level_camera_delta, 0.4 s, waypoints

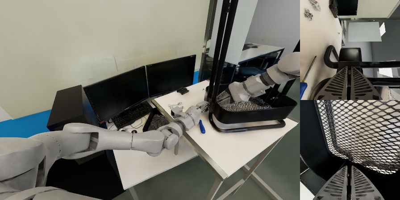R 328 448 545, -49 77 41, 2 48 -88, 10. L 280 445 547, 76 4 65, 3 -100 3, 8. Base. Head 13 36. Camera 547, -5 58 81, 100 9 0

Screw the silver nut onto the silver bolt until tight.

R499495500525500502501 L500500500500500500499 B500500500 E501500
